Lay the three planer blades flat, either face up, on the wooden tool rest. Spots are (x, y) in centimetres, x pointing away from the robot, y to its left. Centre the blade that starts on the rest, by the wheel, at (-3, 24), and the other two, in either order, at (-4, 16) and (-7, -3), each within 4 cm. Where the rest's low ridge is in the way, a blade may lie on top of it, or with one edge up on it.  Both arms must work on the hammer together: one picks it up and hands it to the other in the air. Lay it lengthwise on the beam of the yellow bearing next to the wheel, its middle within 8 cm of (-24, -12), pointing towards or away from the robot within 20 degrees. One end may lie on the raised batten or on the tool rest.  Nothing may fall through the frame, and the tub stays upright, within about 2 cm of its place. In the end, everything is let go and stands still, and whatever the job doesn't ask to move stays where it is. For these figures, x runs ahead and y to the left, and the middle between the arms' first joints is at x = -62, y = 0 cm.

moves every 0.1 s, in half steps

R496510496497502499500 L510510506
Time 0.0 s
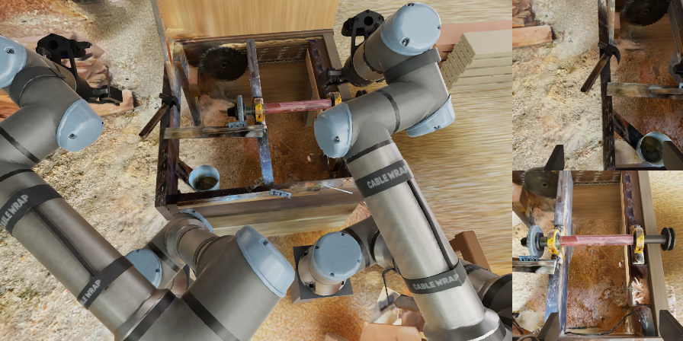C561 R551642386494587548600503508088 L400643377497588548600499507088

R489522492496502500500 L519518511
R475554477488508499500 L546546529
R460582464482512500500 L569572544
R444616450475516499500 L595600560
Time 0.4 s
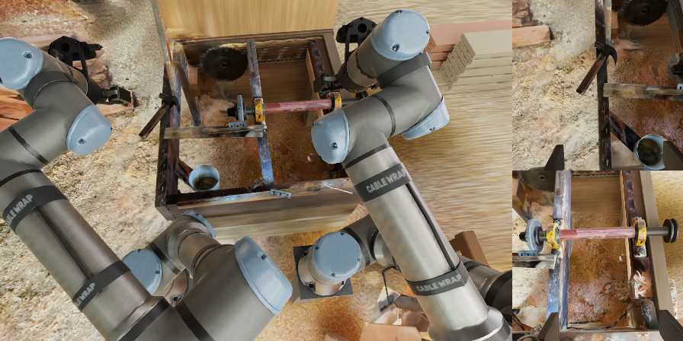C561 R548648384495589545600503505088 L404648380497588548600499507088

R432640440470520499500 L615620572501502497500
R426656432468522498500 L627632579
R421666428465522497500 L635640582
R420670426465522497500 L639644585
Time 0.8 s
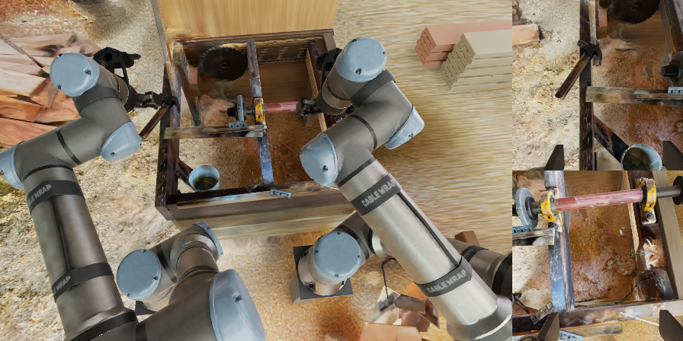C561 R539666377498595533600503496088 L418663390498587548600499506088

R419672424462522496500 L641646586
R417674423462524496500 L643646585
R417676423462524496500 L643646585502502499500
R417676423462524496500 L645646584
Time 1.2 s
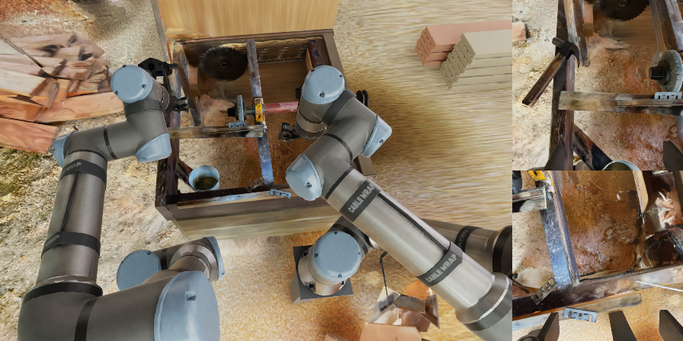C561 R529686368502598517599501486088 L435680400499587549600498506088

R417676423463524498500 L643646585
R424680429463524498495 L643646585
R431682434465522497495 L643648585501502497500
R449678447472518498495 L643648585501502497495
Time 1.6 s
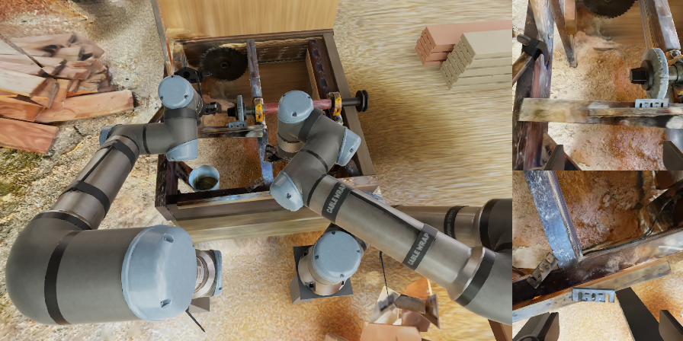C561 R519708359504600502597497477086 L452698411500587549600498505088

R461672459481512498490 L643648585501502497495
R477640471490506498500 L635652587502502499495
R488612481 L626658587
R494572487 L601660581
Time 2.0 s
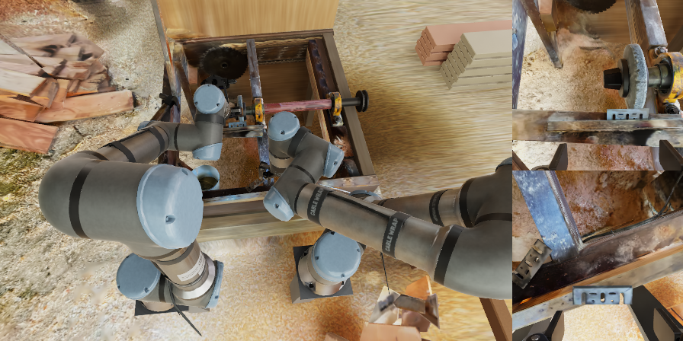C561 R516726355504600496596495473079 L468716421501587549600497504083

R497544495500500500504 L579662577
R498522496500500500505 L553638561
R499512498500500500505 L532612546
R499506498500500500505 L518576531
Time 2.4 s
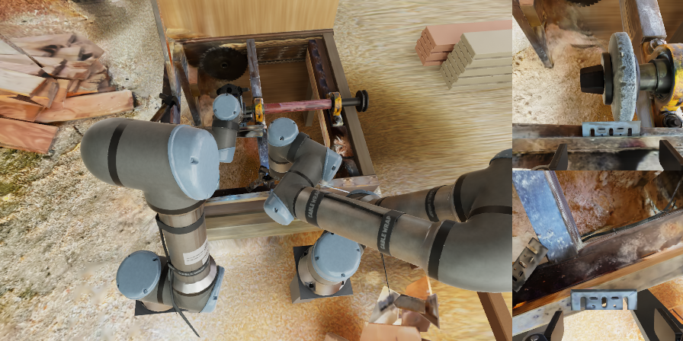C561 R516730355504600496596495474082 L476732429501587549600497504083

L509546518
L505524511
L503512505
L502506504
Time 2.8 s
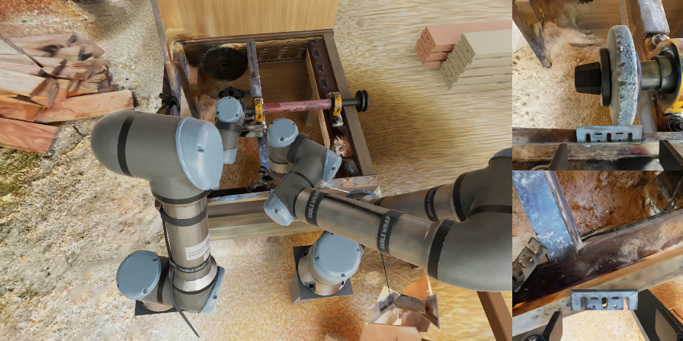C561 R516730355504600496596495474083 L477737431501587550600497504083

hold
hold
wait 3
R500514500 L498506505
R500530500 L498514510501500497500
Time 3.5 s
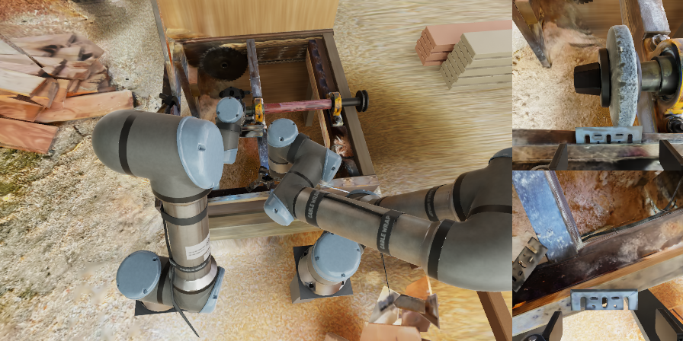C561 R515730355504600496596495474083 L477737431501587550600497504083

R498546501 L496528520
R500554500 L496538529500502496500
R500554500 L496540529
R502548499 L498538528
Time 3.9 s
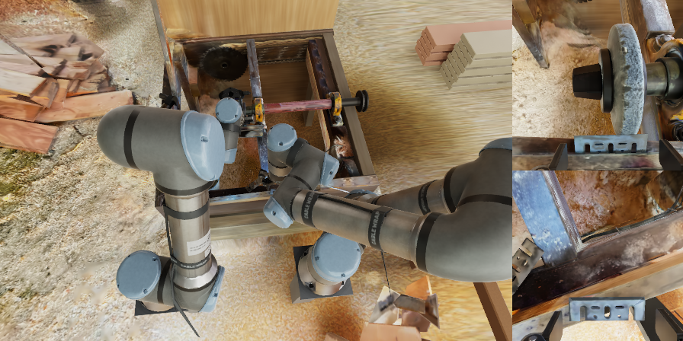C561 R515736355504600496596495474083 L476741434502587550600496504083

R502536499 L500534522
R502522499 L500530518
R500514500 L499520512
R500506500 L499514507
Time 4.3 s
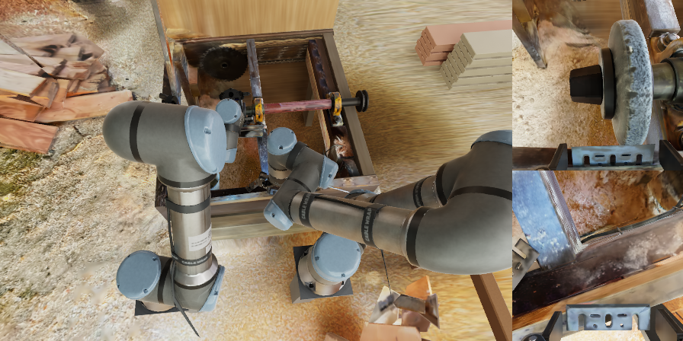C561 R515739355504600496596495474083 L476745436503587550600495503083

L500508504
L499504503
hold
hold
hold
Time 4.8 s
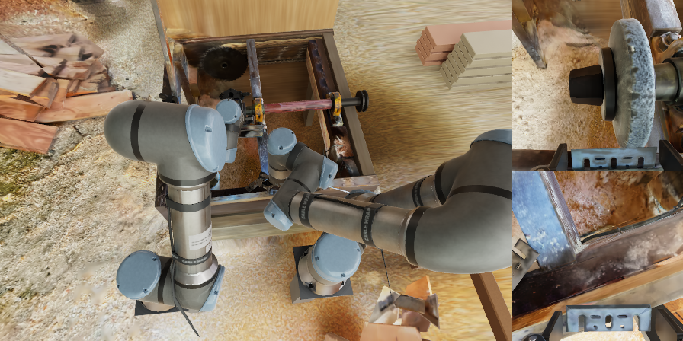C561 R515740355504600496596495474083 L476745437503587550600495503083

R500502500 L500498500500500500481
L500496500500500500481
L500494500500500500481
L500492500
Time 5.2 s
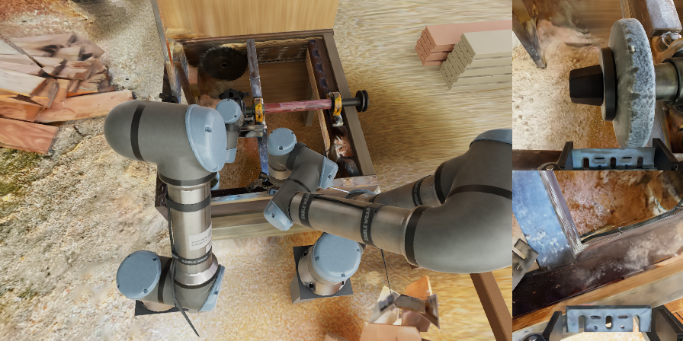C561 R515740355504600496596495474083 L476745437503587550600495503073

R500500500500500500481 L500492500500500500491
R500500500500500500481 L500492500500500500491
R500500500500500500481 L500494500500500500491
L502494499
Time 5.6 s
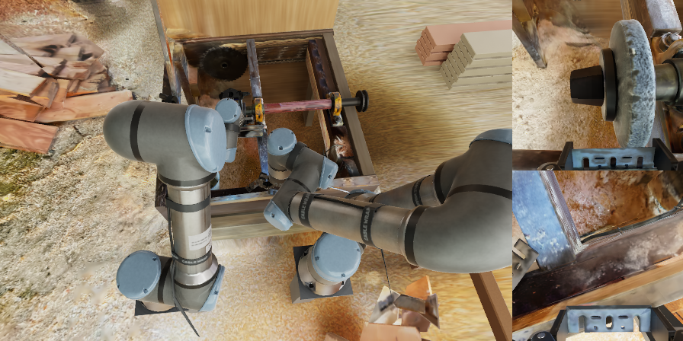C561 R515740355504600496596495474074 L476745437503587549600495503073

R500500500500500500490 L502496499
R500500500498500501491 L502496499
R500500500498500501491 L502496499
R500500500498500501491 L500496500
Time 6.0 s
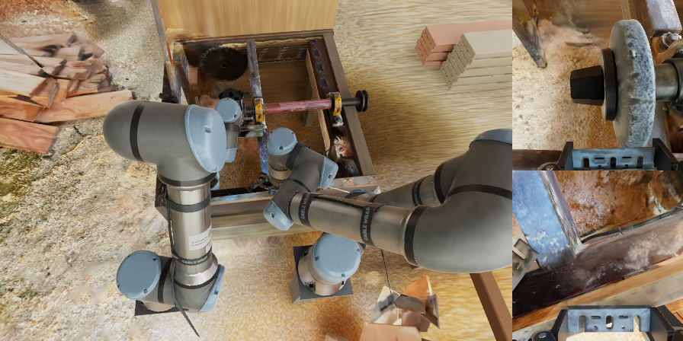C561 R515740355504600496596495474073 L476745437503587549600495503073

L500496500
L500496500
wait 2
R500486500 L502484499
R500474500 L503472501
R492458520502498499490 L496456484
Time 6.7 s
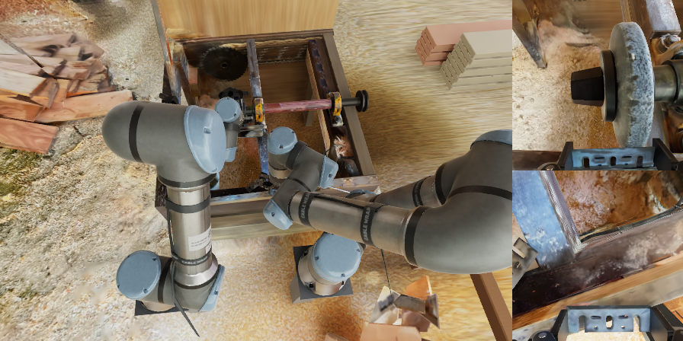C561 R516739355504600495596495474073 L476743436503587549600495503073

R481444538503494501490 L491444469498500501490
R459454583503488501490 L450446458485502501490
R442466621503484501490 L408450450471504501490
R427482653503480501490 L362466462460504500490
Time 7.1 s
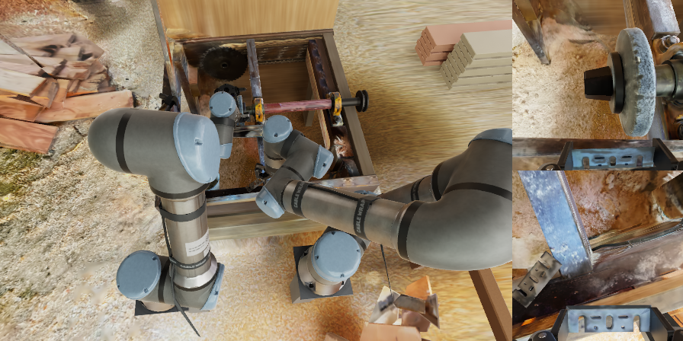C561 R511733363504600496597495478073 L471737433503589545600496503073

R415494675503478501490 L330480473453506501490
R410502686503478501490 L309492484449506501490
R408508692503476501490 L299498491449506501490
R407510694504476503490 L294502496448506499490
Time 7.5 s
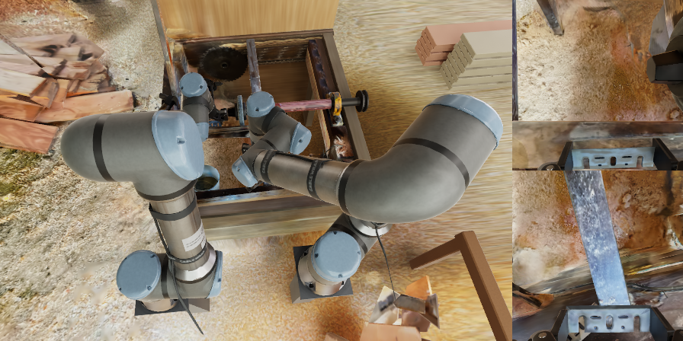C561 R501733384504600497599496487073 L449736430503597526600497501073

R408512696504476503490 L291502498448504499490
R408514696504476503490 L291506498446504500490
R409518693503476501490 L292512497445506501490
R419536673503480501490 L317532496453504499490
